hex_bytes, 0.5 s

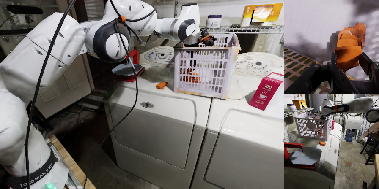R 300 313 820, 24 95 21, -10 24 -96, 45. Camera 449, -2 52 85, 100 4 0

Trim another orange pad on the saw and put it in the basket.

80580B7F77E58047FA450
